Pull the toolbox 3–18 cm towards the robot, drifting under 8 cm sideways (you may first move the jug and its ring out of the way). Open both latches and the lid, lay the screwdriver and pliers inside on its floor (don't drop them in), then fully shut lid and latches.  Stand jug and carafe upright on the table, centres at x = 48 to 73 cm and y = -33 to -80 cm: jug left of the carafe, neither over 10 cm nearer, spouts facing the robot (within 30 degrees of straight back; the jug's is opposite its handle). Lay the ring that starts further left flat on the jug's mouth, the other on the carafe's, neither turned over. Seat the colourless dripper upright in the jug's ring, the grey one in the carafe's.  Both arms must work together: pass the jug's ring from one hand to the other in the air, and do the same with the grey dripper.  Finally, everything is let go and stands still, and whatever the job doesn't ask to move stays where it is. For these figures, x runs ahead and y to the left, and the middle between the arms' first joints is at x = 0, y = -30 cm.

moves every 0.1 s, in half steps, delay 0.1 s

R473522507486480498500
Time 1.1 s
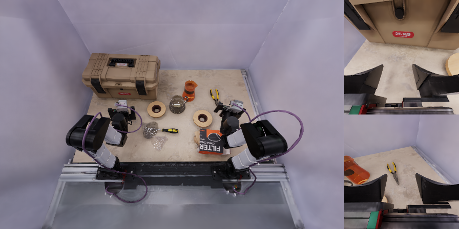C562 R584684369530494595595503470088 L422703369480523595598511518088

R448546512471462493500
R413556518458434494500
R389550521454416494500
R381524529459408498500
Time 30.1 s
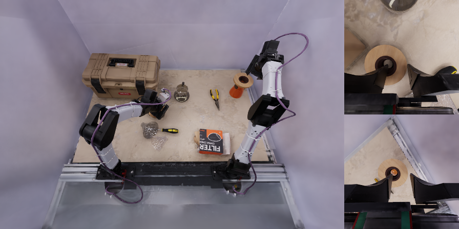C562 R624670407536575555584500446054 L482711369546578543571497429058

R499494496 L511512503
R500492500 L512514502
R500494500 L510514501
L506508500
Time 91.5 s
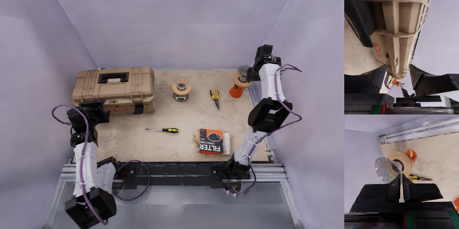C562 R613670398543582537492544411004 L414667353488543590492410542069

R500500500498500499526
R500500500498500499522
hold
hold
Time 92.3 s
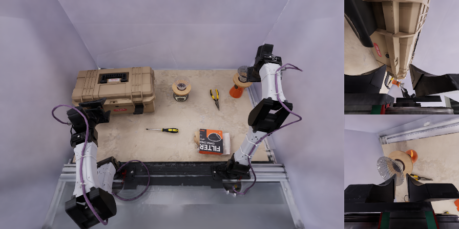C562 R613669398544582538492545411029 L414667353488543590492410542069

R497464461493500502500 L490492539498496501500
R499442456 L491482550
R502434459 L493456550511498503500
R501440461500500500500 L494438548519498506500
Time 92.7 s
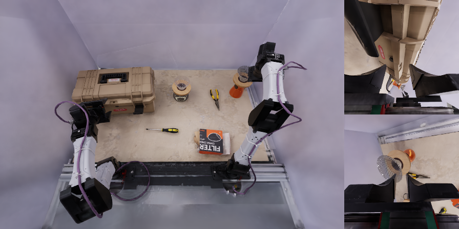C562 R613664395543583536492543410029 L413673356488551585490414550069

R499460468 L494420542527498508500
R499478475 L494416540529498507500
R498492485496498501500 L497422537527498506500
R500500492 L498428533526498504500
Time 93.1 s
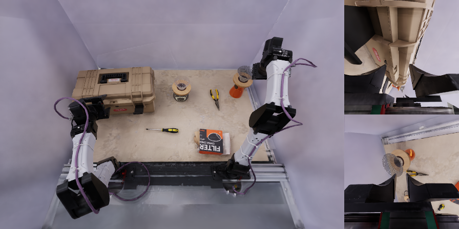C562 R613656392544582537491545411029 L412669360486547587492412546069

R492512500495480494500 L500434527524498503500
R484514504493462488500 L500436527522498502500
R467526507489434476510 L500430527522498502500
R450532512486410469510 L500426527524498503500
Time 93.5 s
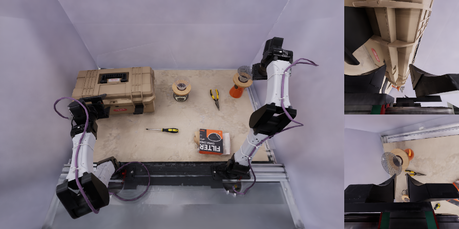C562 R612656390543582538499543410030 L411669360486546588492411546069

R438542513485398466515 L500420529524498503500
R426546516485392466509 L500414529526500504500
R423548519487392467514 L500408529526500504500
R423548519486392469509 L502404530528500504500
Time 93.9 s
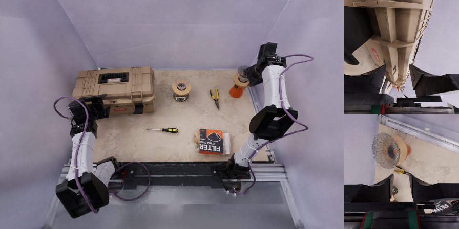C562 R605662389535581547542531415048 L411669360486547587491412547069

R425548519488394469513 L501398532530500505500
R424548517488394469508 L501394532532500505500
R425552513488394469513 L501390532534500506500
R423550512490394470508 L500386534536500507500
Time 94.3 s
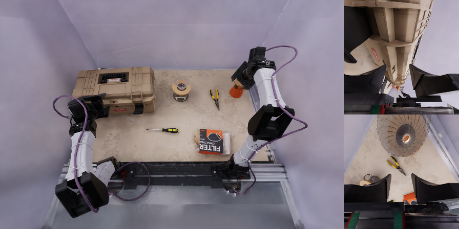C562 R595669391521582554580517443063 L411668361486548587491412547069

R423558519491402474505 L500382534538500507500
R424570525490408478500 L500378535539500508500
R433586536490424484506 L499374537541500508500
R440608547489438488506 L501370538543502509500
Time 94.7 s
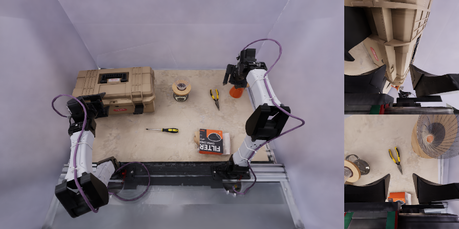C562 R585672392507582557598505482070 L411666361486548586490412547070

R455632560490454493513 L501366540545502509500
R465642569492464493509 L501360540547502510500
R472628567495472496508 L500354542549502511500
R478614560497478497500 L500350542551502511500
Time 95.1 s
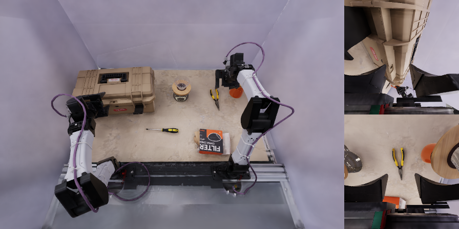C562 R580688399499586552600500502084 L411666361486549586490413548070

R479582548500484500500 L500354542551500511500
R481552542504486501500 L501360540551500511500
R482530532506488502500 L501362540549500511500
R482524526506490502500 L501362540549502511500
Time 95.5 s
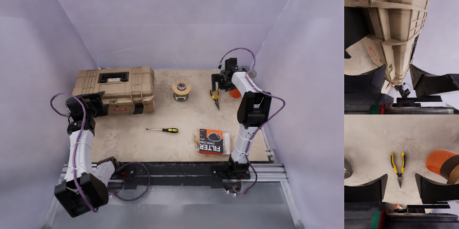C562 R579699404498587549600498506085 L411665361485548587491412547070

R482526518501490502500 L501362538549502511500
R483528514501492502500 L501362538549502511500
R484528512499492502500 L501362538549502511500
R484530512499492502500 L499366537549502511500
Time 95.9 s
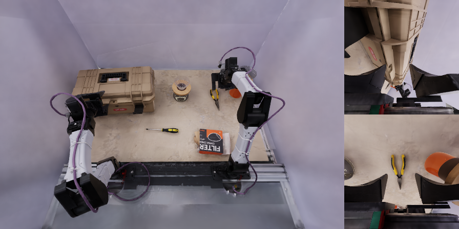C562 R579698405498586551600498507085 L411663361485547587491412546070

R484528510498492501500 L500376535546502507500
R488522505 L500380534546502507500
R494506505 L500380534546502507500
R499494504 L500380534546502507500
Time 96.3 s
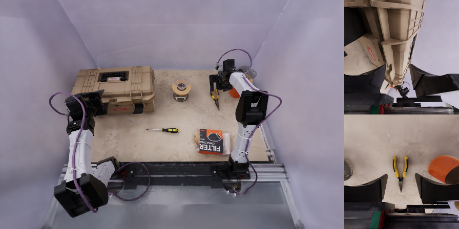C562 R577703406496587549599499511085 L411662362485546587491411545070

R503490503 L500380534546502507500
R504492501 L500380534546502507500
R502494499 L500380534546502507500
R502494499 L500380534546502507500
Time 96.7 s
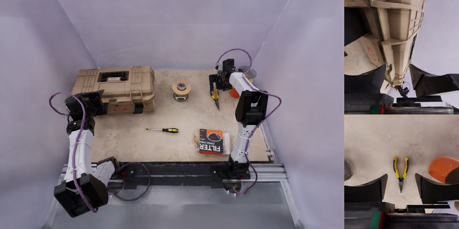C562 R576703406495587550599499511085 L411662362485546587491411545070

R502494499 L500380534546502507500
R502494499 L500380534546502507500
R502494499 L500380534546502507500
R502496499 L500380534546502507500
R501496498 L500380534546502507500
R501496498 L500380534546502507500
R500496500 L500380534546502507500
R500496500 L500380534546502507500
R501496498 L500380534546502507500
R501496498 L500380534546502507500
R501496498 L500380534546502507500
R500496500 L499374537546502507500
R501496498 L501370540544502507500
R501496498 L499362544546502507500
L501360546544502507500
L502372540542502506500
L502386534540502506500
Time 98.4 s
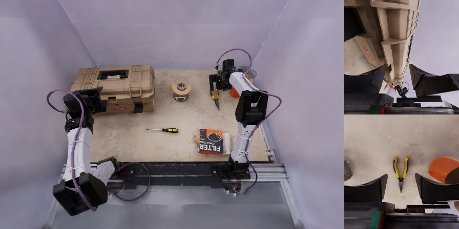C562 R576703406495587550599499511085 L411657364485543589492410543070

L502400528538502507500
L503406526536500507500
L503406526536500507500
L503406526536502507500
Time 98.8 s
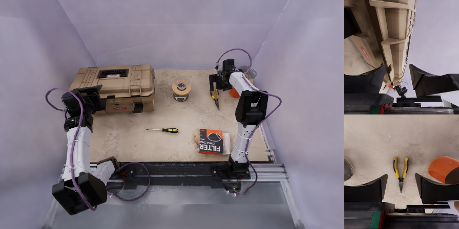C562 R576702406495587550599499511085 L411656365485542589493409542070

L503406526536502505500
L503408526534502504500
L503412524534502504500
L501416523532502505500
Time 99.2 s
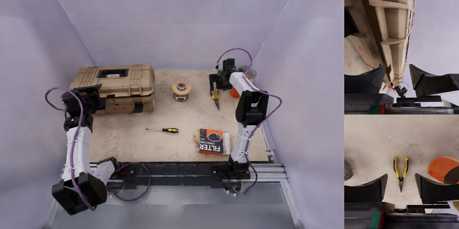C562 R576702406495586550599499511085 L411654365484541590493409540070

L502424521530502505500
L501436517525502506500
L501444517524502505500
L502448515522502504500
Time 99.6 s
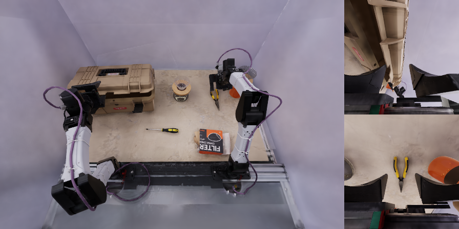C562 R576702406495586550599499511085 L411650367484536592493407535070

L501460511518502503500
L500474506511500503500
L499490502
hold
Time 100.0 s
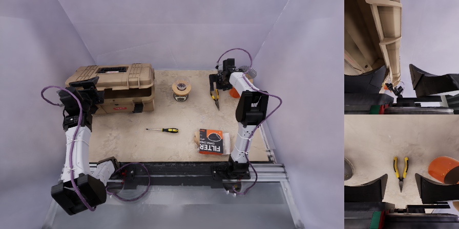C562 R576702406495586550599499511085 L411644369484527595495404527070

L501506498
L501508498
L499508498
R497522511502504501500 L498506512494500498500
R491542522504506501500 L497504524492500498500
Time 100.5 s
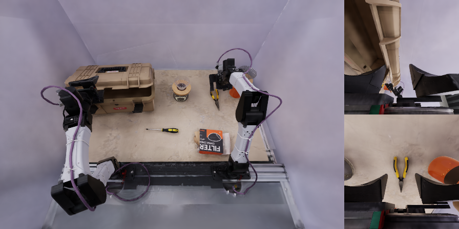C562 R576702406495586550599499511085 L411643369484526595495403526070

R491566522504506501500 L499498539489500497500
R490592520 L498502548483500493500
R491600508496502501500 L497500551481498492500
R493598502492502500500 L495498551481498492500
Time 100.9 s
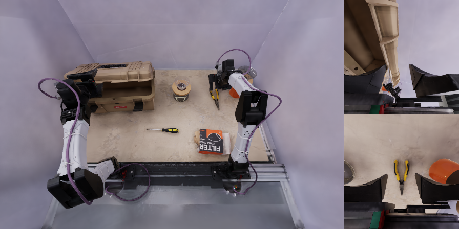C562 R576705409495584553599500510085 L411636375485524596496403523070

R496576501494502500500 L494490557477498493500
R498556501 L492488562473498492500
R498546501 L492486577471498493500
R496544501 L489486584471498493500
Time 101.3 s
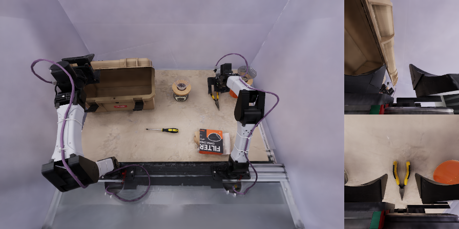C562 R575710408495585552599500510085 L410623386486522596496402522070

R496542499494502498500 L489494591471496493500
R496542499494502498500 L488500590473496494500
R497540497494502500500 L489512580475496494500
R499532496494502500500 L488522569475496494500
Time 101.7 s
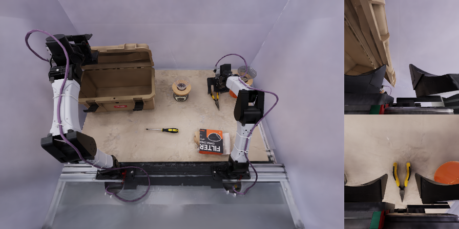C562 R575712409495585552600500510085 L409611402486524596495403523070

R501518496 L488530555476498495500
R501512496 L489534545478498496500
R501510496 L490536533478496496500
R502510494 L491538524480496496500
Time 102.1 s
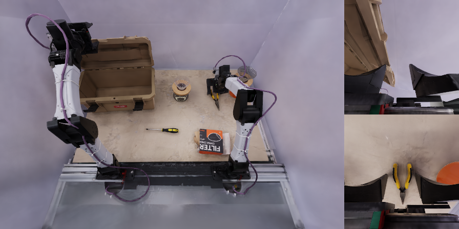C562 R575714409496585552600500509085 L409608414487525596495403525070

R502510494 L491538510480496496500
R502510494 L492540500482498497500
R502510494 L496536472482498497500
R502510494 L500528450482498497500
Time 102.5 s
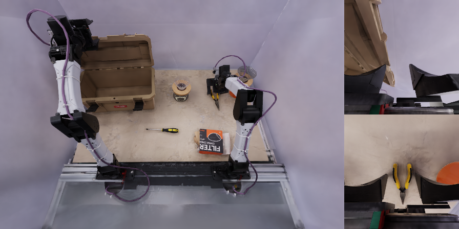C562 R575714409496585552600500509085 L408607417487526596494403525070

R500510494 L502522432482498499500
R501510496 L505516414482496499500
R502510494 L503526421480496498500
R502510494 L497550441475496499500
